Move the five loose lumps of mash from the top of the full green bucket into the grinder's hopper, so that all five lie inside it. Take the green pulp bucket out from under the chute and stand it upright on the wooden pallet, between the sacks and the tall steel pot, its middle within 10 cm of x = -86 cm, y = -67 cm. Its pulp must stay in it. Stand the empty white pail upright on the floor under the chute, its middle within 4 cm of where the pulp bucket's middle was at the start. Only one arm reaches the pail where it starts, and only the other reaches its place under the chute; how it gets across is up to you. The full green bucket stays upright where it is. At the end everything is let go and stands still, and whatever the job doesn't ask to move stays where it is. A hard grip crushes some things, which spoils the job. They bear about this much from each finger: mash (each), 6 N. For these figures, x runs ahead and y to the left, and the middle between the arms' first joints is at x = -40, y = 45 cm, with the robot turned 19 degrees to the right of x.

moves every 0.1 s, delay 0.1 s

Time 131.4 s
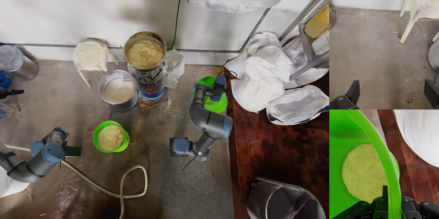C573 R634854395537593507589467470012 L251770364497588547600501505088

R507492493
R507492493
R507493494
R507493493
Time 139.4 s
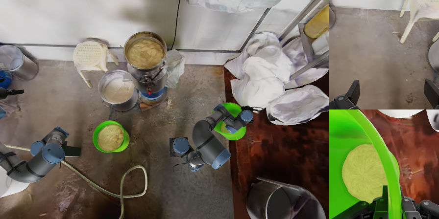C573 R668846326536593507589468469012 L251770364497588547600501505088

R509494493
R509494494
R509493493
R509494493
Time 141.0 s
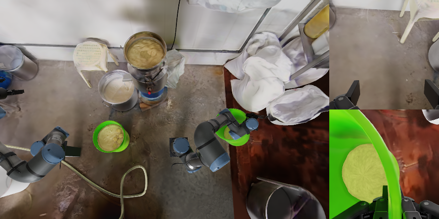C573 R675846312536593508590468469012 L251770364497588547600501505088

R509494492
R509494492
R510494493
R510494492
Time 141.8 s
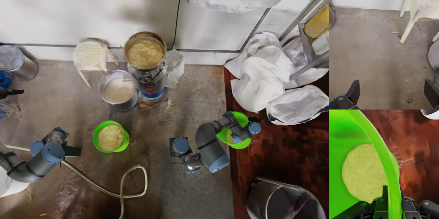C573 R678846305536593508590468469012 L251770364497588547600501505088

R510494493
R510494493
R510494493
R509494492
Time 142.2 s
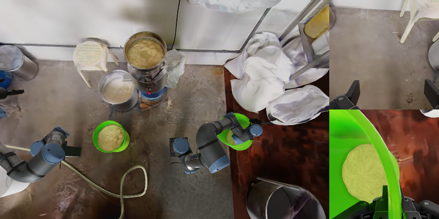C573 R680846301536593508590468469012 L251770364497588547600501505088

R509494492
R509494492
R510494492
R510494492
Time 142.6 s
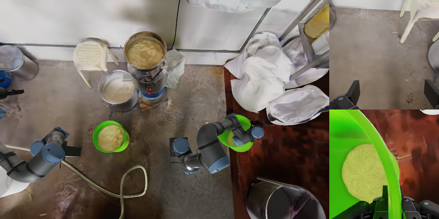C573 R681846298536593508590468469012 L251770364497588547600501505088

R510494492
R509494491
R510494492
R510494492
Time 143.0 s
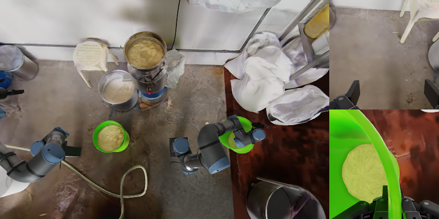C573 R683846295536593508590468469012 L251770364497588547600501505088

R509494493
R508494493
R509494492
R509495492
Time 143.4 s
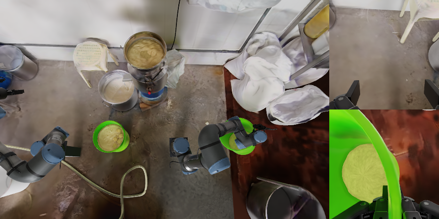C573 R685846291536593508590468469012 L251770364497588547600501505088

R510494491
R509494492
R509494491
R509495491
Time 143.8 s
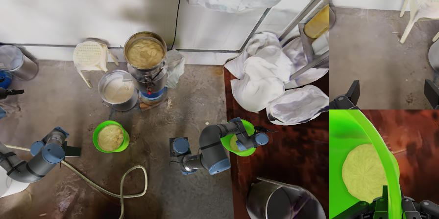C573 R687846288536593508589468469012 L251770364497588547600501505088

R510494491
R510494491
R509494492
R509495492
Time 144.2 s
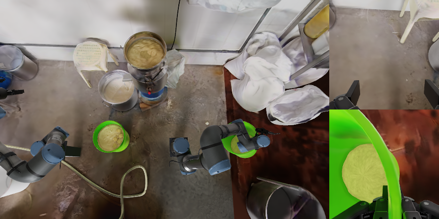C573 R689846284536593508589468469012 L251770364497588547600501505088

R508495492
R509494492
R509494491
R509494493
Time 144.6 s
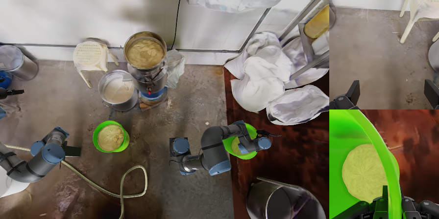C573 R690846281536593508590468469012 L251770364497588547600501505088

R508495493
R508496493
R508496494
R508497494
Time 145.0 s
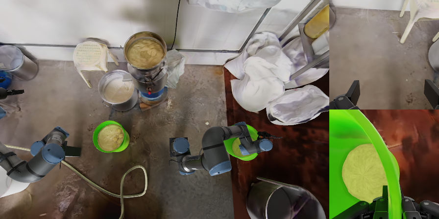C573 R692847278536593508590468469012 L251770364497588547600501505088

R508497495
R508500494
R508501495
R506502499
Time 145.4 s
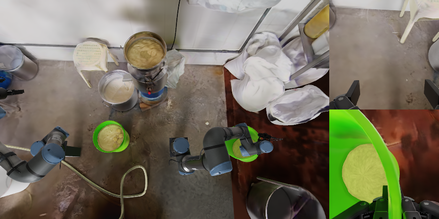C573 R693848276536593508590468469012 L251770364497588547600501505088

R505502500
R505502501
R504503501
R503503501
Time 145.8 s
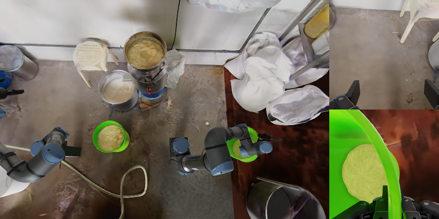C573 R693851275536593508589468469012 L251770364497588547600501505088

R503502501
R503502500
R504501501
R504500501
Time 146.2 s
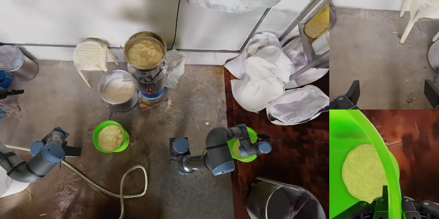C573 R693853275536593508589468469012 L251770364497588547600501505088

R503500501
R503500501
R503500501
R504500501
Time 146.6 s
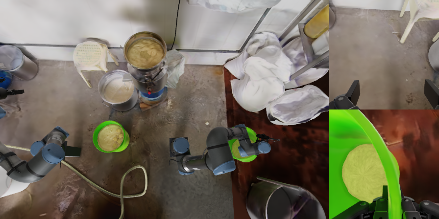C573 R693855275536593508589468469012 L251770364497588547600501505088

R504500501
R504501501
R503500501
R503500501
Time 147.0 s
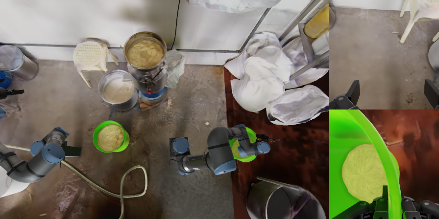C573 R694857275536593508589468469012 L251770364497588547600501505088

R502501500
R500500500
R500500500
hold
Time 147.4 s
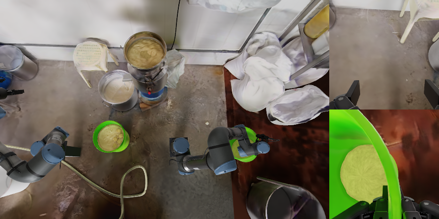C573 R694857275538592508589467469012 L251770364497588547600501505088

hold
hold
R500500500500500500514
R500500500500500500512
R500500500500500500512
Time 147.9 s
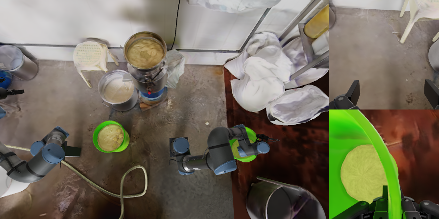C573 R694857275537592508589467469017 L251770364497588547600501505088

hold
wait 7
R502501500500500501500
R504501499
R508502497501500503500
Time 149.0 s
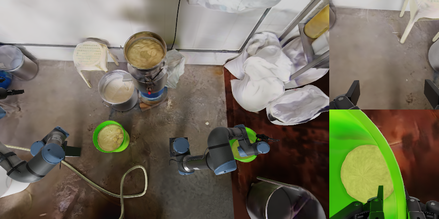C573 R694857275537592508589467469025 L251770364497588547600501505088

R509502496501500503500
R512503495502500504500
R513503496501500504500
R514504495502500505500
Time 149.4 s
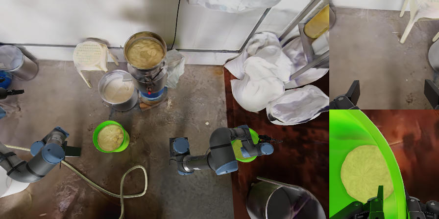C573 R698857274533594510590471468025 L251770364497588547600501505088

R514504495501500505500
R514504494502500504500
R514504495501500504500
R514504495502500504500
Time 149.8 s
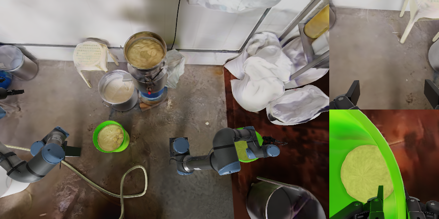C573 R703859272528595512592477468025 L251770364497588547600501505088

R514505495501500505500
R514505495502500505500
R513505495501500505500
R513505495502500504500
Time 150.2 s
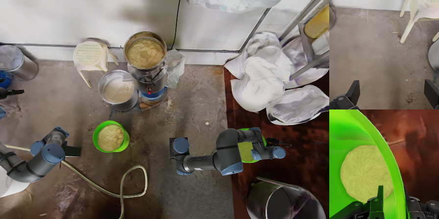C573 R708860271522597514593483467025 L251770364497588547600501505088

R513506495501500504500
R514506495502500504500
R513506495502500505500
R513507495502500505500
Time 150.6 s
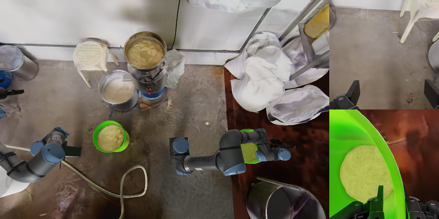C573 R712862269517597515594489467025 L251770364497588547600501505088

R513507496501500505500
R513507496501500504500
R513507495502500504500
R513507495502500503500
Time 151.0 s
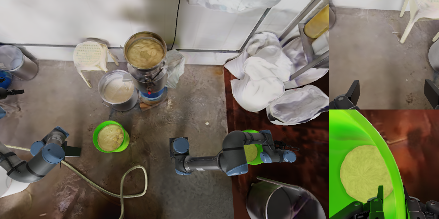C573 R717865267512598517594495467025 L251770364497588547600501505088

R513507495501500503500
R512508496
R512508495501500502500
R512508495501500502500
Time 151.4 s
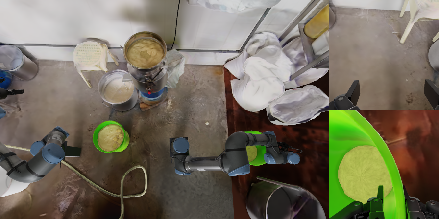C573 R722867266509598519594498467025 L251770364497588547600501505088

R512509495501500503500
R512509495
R512509495501500503500
R511509495
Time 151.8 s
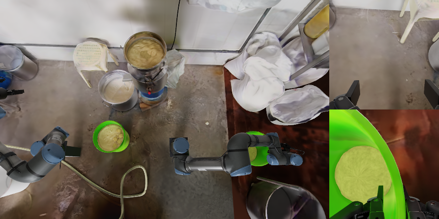C573 R726870264506598520594501467025 L251770364497588547600501505088

R511509495501500503500
R511509495
R511510495501500503500
R511510496
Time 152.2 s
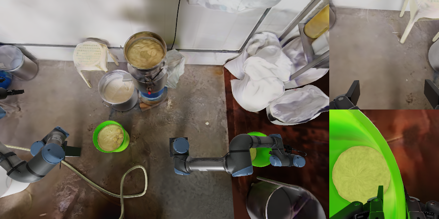C573 R731873262503598521594504467025 L251770364497588547600501505088

R511510496501500503500
R510509496
R509509496501500502500
R507507497500500502522
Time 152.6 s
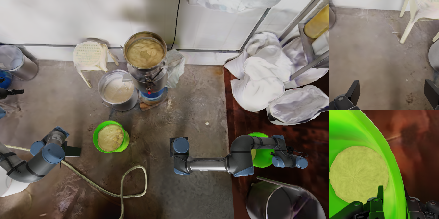C573 R734876261501598522594507467025 L251770364497588547600501505088

R507507497500500502522
R506506497500500502521
R506507497501500501507
R504499496500500501506
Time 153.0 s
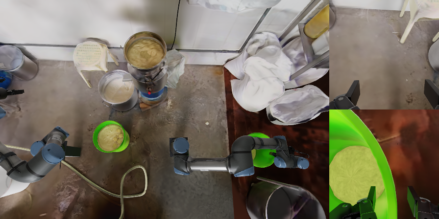C573 R736878261498597522594509467046 L251770364497588547600501505088

R502491496500500500506
R501480495500500500506
R501473493
R497457492499501499500
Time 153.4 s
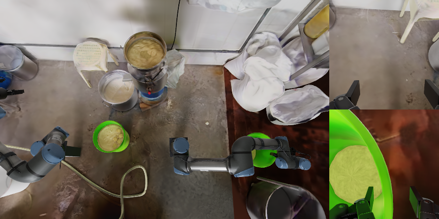C573 R737874259497597523594510467052 L251770364497588547600501505088

R492446491
R476443497498503499500
R462451504498504500500
R452457510496506500500
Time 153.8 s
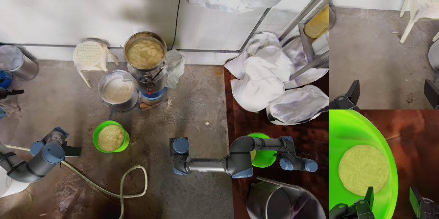C573 R729857258499598521593509464052 L251770364497588547600501505088

R452457511496506499500
R452458510496506499500
R451457510497505499500
R452457511497505499500
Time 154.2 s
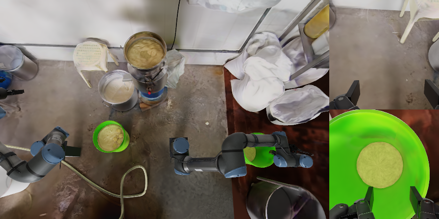C573 R712842262500599517590507457052 L251770364497588547600501505088

R452458511497506499500
R452458510496506499500
R452458510496506499500
R451458510496505499500
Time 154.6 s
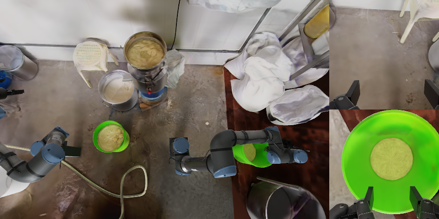C573 R697829265502599513587505451052 L251770364497588547600501505088

R452458511497506499500
R451458510497505499500
R452458510497506500500
R469473506497503500500
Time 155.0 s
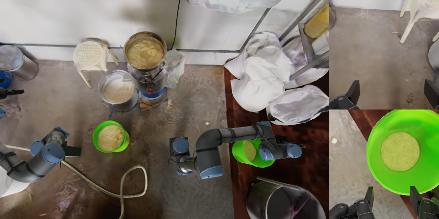C573 R677812270504600509583502445052 L251770364497588547600501505088

R487488503
hold
hold
hold
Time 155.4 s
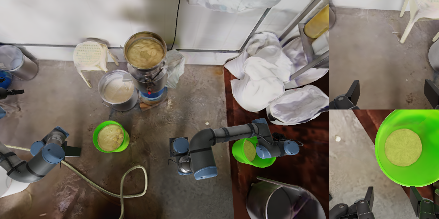C573 R674809271504600507583501444052 L251770364497588547600501505088

hold
R499499502
R497497510
R493494523
R488491536499501499500
R483488548
R478485557498500499500
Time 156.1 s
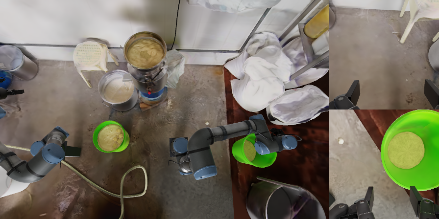C573 R670806282505600506582499443052 L251770364497588547600501505088

R471483565498500499500
R463482570
R455481574499501498500
R448480575499500497500
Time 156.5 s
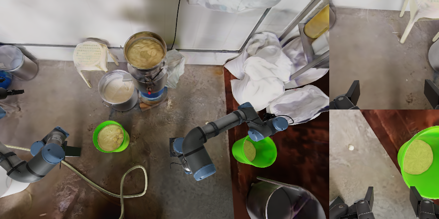C573 R658800307506600504582497443052 L251770364497588547600501505088

R440480574499500496500
R433480570500500496500
R427481565501501496500
R422482559501501496500
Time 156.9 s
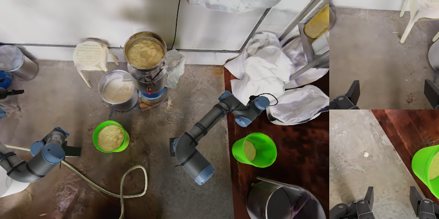C573 R638794330510599504582493443052 L251770364497588547600501505088

R419484552502500495500
R417486544503500495500
R416487535505500496500
R417489527506501497500
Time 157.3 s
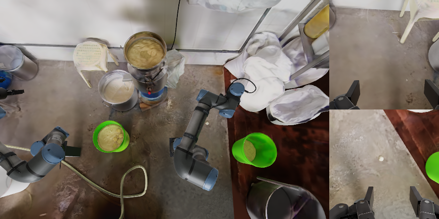C573 R609788348516598507581490443052 L251770364497588547600501505088

R420491519507500498500
R424494512508500498500
R429495506508500499500
R434497501508500500500
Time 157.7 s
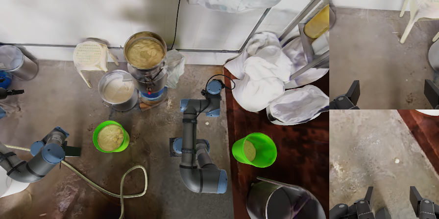C573 R580785355519597515581493442052 L251770364497588547600501505088

R439499498508500501500
R445501495509500502500
R451502493509500503500
R456502492508500503500
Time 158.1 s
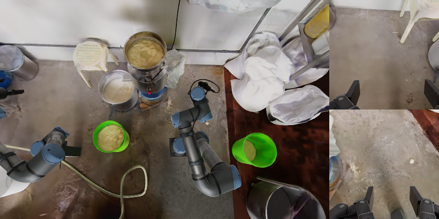C573 R558785354518595526581501441052 L251770364497588547600501505088

R461503492507499504500
R466504493506499504500
R472505493506499505500
R476504494505500504500
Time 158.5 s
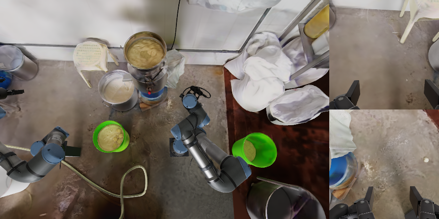C573 R543786351512593535581511443052 L251770364497588547600501505088

R480504494504500504500
R484503495503500503500
R489503496502500503500
R494501498
